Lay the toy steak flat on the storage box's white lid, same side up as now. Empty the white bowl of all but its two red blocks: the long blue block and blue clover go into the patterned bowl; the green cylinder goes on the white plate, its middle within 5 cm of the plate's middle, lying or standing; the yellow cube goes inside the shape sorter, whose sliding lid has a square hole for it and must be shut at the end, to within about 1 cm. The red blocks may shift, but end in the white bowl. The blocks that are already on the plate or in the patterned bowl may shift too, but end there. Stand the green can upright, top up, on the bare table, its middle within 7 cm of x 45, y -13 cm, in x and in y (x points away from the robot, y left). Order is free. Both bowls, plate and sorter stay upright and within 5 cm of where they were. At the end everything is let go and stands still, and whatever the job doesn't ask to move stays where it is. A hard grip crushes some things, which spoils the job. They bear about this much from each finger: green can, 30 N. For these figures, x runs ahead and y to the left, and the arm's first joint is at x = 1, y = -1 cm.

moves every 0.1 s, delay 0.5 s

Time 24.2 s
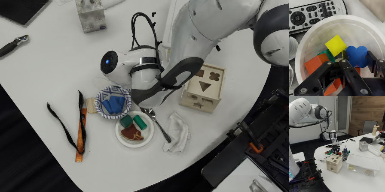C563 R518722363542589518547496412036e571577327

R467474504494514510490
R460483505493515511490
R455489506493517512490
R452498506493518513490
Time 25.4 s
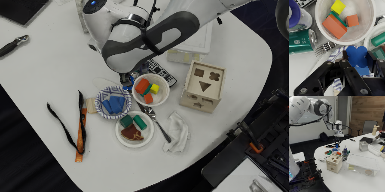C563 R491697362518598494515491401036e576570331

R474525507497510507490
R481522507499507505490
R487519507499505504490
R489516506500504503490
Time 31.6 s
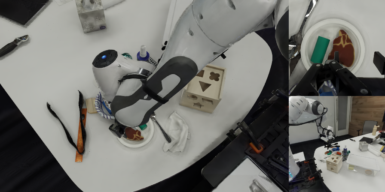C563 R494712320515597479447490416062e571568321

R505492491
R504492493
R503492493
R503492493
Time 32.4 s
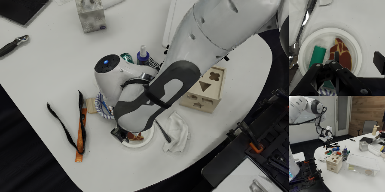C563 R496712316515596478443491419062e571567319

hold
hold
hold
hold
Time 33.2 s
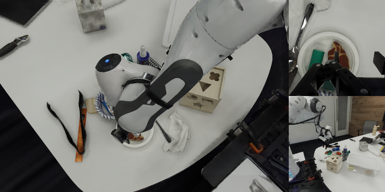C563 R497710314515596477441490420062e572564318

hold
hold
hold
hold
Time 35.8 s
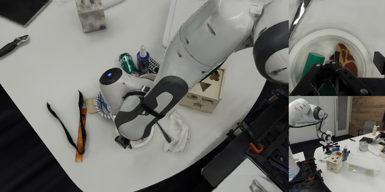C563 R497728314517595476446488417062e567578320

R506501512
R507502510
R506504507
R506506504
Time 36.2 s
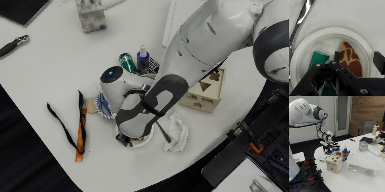C563 R498728316517596476446489417062e567578320

R506508502
R506510502
R506509502
R505507502
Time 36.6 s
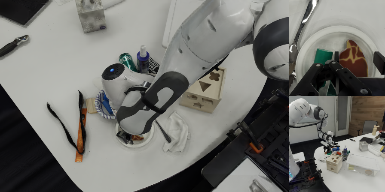C563 R499728319517596476446489417062e567578321

R504505503
R503503503
R503502504
R503501503
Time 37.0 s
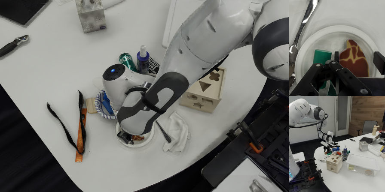C563 R499729319517596476446489417062e567578321

R503501502
R502500501
R502499501
hold
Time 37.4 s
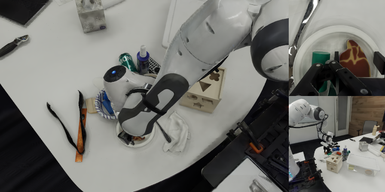C563 R500730319517596477447489416062e567579322

hold
R500498498
R500498498
R499498498
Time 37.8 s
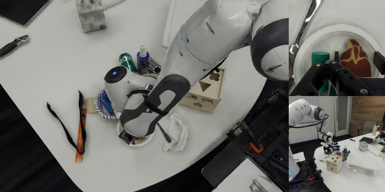C563 R500731320516596478448490415062e567579322

R499498498
R499498498
R499498498
R500498499
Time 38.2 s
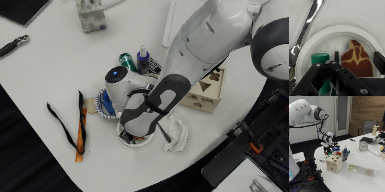C563 R500731320517596478447490416062e567579322

hold
hold
R500499500500500500460
R500499501500500500460
R501499501500500500460
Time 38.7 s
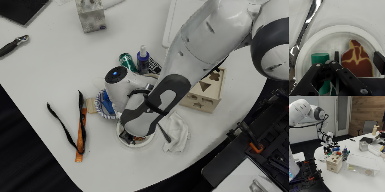C563 R500731319517596478447490416062e567579322

R501499501500500500460
R501500501500500500460
R500500501500500500460
hold
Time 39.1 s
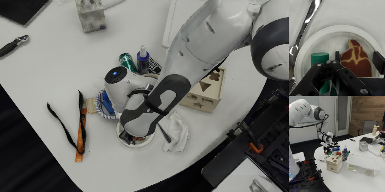C563 R500731319517596478447490416056e567579322

hold
hold
hold
hold
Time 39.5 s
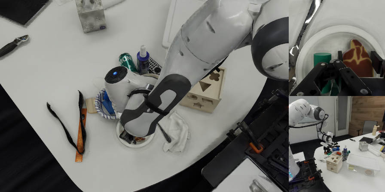C563 R500731319517596478447490416051e567578322

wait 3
R502488497
R504477494
R508459494
R511444496
R516443506
R522446515499500498490
R526456523
R527465528498499498490
R526474531498497498490
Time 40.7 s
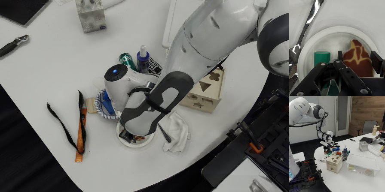C563 R500725319516596479448490415051e569574321

R524478532498496499490
R523481534498496499490
R522483536499496499490
R522483537499496499490
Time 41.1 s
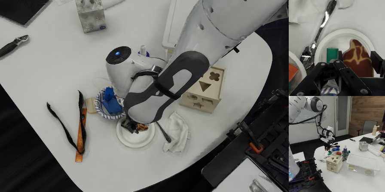C563 R503712323516597480447491416051e574563321

R521484538499496499490
R521485539500495499490
R521485540500495499490
R521486540500495499490
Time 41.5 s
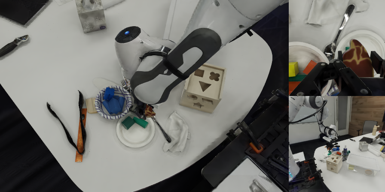C563 R510705334516597480447491415051e580557325

R521486539499495499490
R520487540499495499490
R519487540499496499490
R518488541500496499490
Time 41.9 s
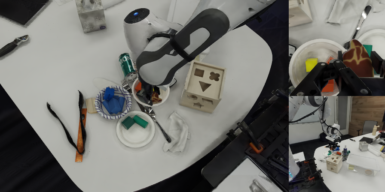C563 R516701348517597480448491415051e585554328

R516489542500495499490
R515490543499495499490
R515490544499495499490
R515491544499495499490
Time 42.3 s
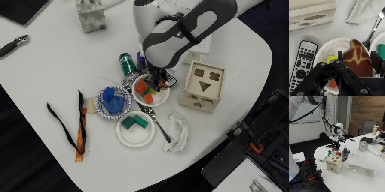C563 R523697360517597481450492414051e589552331

R515493545499495499490
R514494545499495499490
R513496545499496499490
R513498545499496499490
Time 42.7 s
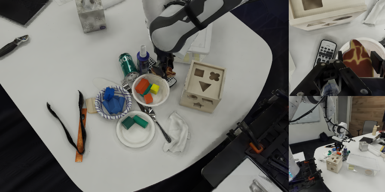C563 R529695370518597482451493413051e592552333

R512501545499495499490
R512503546499495499490
R512505547499495499490
R512506547499495499490
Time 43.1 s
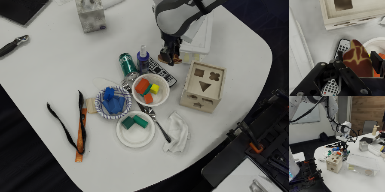C563 R535692383519597483453493412051e596552337

R511507548498495499490
R511508548498496499490
R511509548498496500490
R511510549499495500490
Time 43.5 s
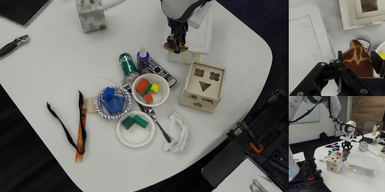C563 R542689397520597484454495411051e598553340

R511511548499495499490
R506511535499496499490
R504514531498496499490
R502517528498496499490
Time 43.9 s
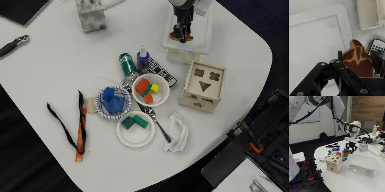C563 R548688408520597484455495411051e600556344

R502518527498496499490
R500516522499496500490
R498518515499496500490
R497519508499496500490
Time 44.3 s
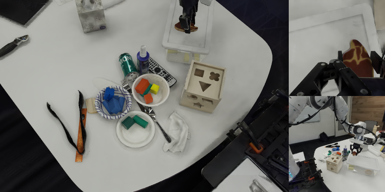C563 R554689421521597485456495410051e601561349

R495520505499496500490
R495520505499497500490
R494517506499497500490
R493517507500497500490
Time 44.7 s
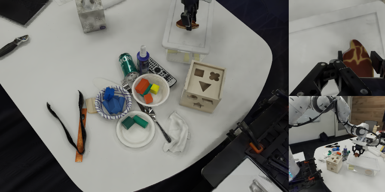C563 R556692426521597485457495410051e601565352

R493517507500497501490
R494518506500497501490
R494517506500497501490
R494514506500497501490
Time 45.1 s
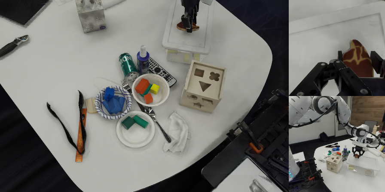C563 R557695426522596484457495410051e601567353

R494512507500497501490
R494510507501497501515
R494509508501497501515
R494509507500497501515
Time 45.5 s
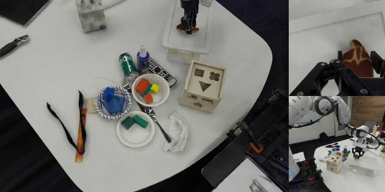C563 R557697426522596484457494410051e601569353

R495508506500497500510
R496507504
R497504502
R498501501
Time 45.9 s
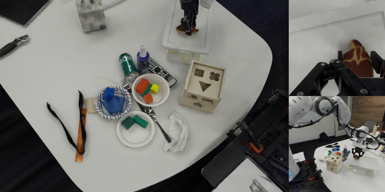C563 R557699426522596484458494410054e600570354

hold
R501497499
R502497498
R503497497
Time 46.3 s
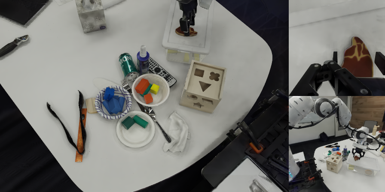C563 R556701427521597484460494409066e600572354

R503498497
R502498498
R501498498
R501498498
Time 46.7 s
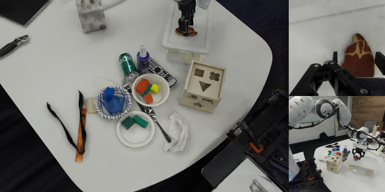C563 R555701428521597485460495408066e599573354

R501498499
R500498499
R500498499
R500498499
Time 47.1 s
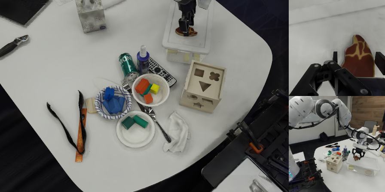C563 R555701428522596485460495408066e599573354

R500498499
R500498499
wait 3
R501501498
hold
hold
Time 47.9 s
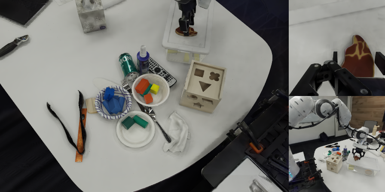C563 R555701428522596485460495408066e599573354

hold
hold
hold
hold
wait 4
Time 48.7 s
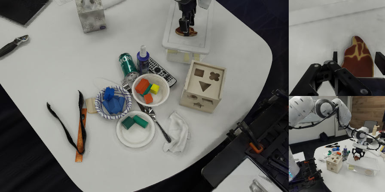C563 R555701427522596484460494408066e599572354

hold
R500489499
R501478498
R495471488501500502500
R490469478502500502500
R483476467503501503479
R478484460504501504479
R476493456504501505481
R476497455504501505492
R477501456504502505500
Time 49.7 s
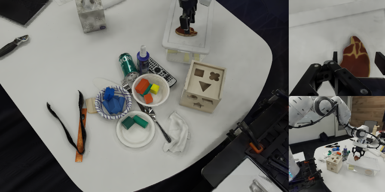C563 R555697427522596485460495408066e600570353

R478502458504502505500
R478504460505502505500
R477505461505502505500
R477506462505502505500
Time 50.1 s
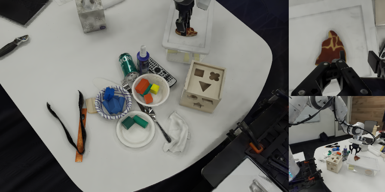C563 R548691417518598489462497408045e600560347

R477507463505502505500
R478508464505502505500
R478510465505502505500
R478511466505502504500
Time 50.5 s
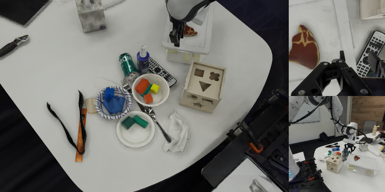C563 R542693406514599493462498407045e599555343

R477512466505502504500
R477512468505502504500
R479511472505501504500
R484509481505501503500
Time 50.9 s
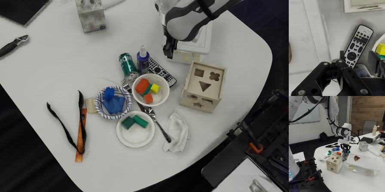C563 R533696393508600497462500408045e596552338

R487508487504502503500
R488508492504502502500
R489507494504502502500
R490507496503502501500
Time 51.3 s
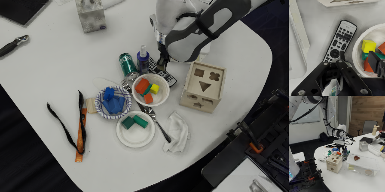C563 R527700381503600501462502408045e592552334

R490507497503502501500
R491507499503502501500
R491508500503501501500
R491509500
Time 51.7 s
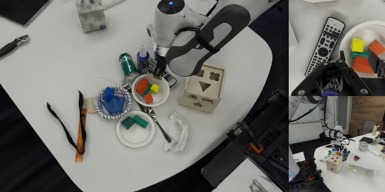C563 R523702375500600503462503408045e590552331

R491509500
R492508502
R493507505
R494507506
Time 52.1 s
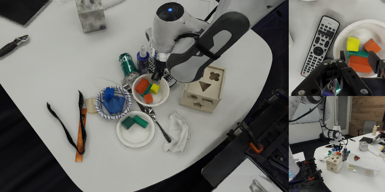C563 R521703371499600506461505408045e588552329

R494507507
R494507507
R494507507
R494506507
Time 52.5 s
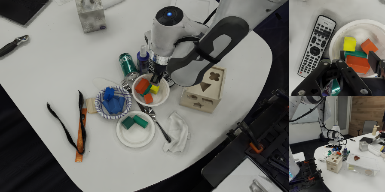C563 R521704369499600506462505408045e587552328

R493505506
R494503505
R496501503
R498500501
hold
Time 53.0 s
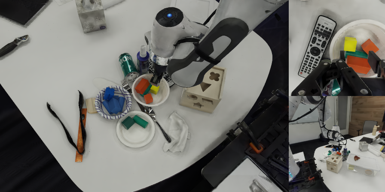C563 R521705369499600507461506408045e587553328

hold
R502499499
R502499499
R502499499
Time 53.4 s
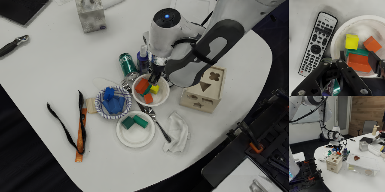C563 R519706371498600508460506408045e586554329

R502499499
R502499499
R502499499
R502499499
R502499499
R501499499
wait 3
R502510499501499500500
R503521498502498499500
R504534497503498499500
R502542497503497499500
R499538498503498500500
R496534501
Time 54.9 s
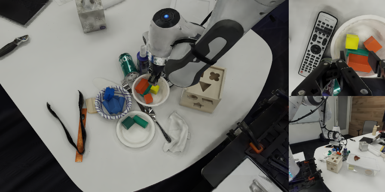C563 R519706371499600508461506408045e585555329

R493529505
R492521506
R492518507
R493517506
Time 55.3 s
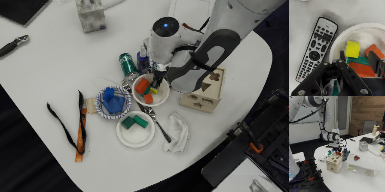C563 R521711370501600509463509408045e583557328

R492516505
R492517504
R491516504
R491515504
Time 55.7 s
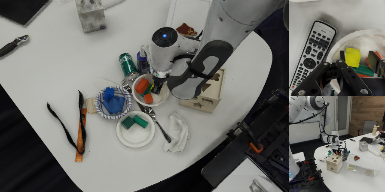C563 R522719369503599510464510407045e579563328

R490514504
R489513503
R489513503
R489512503
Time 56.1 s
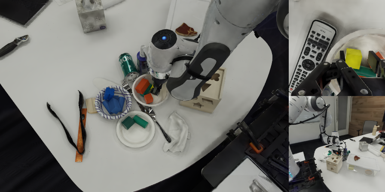C563 R522722369502599510464510407045e578565329

R490511503
R492510503
R493508503
R494507503
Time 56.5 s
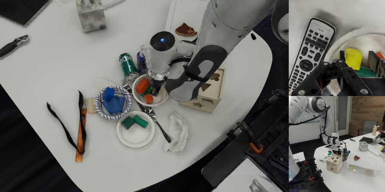C563 R521724369502599510464511407045e577567329

R495507503
R495507503
R495507502
R496505501
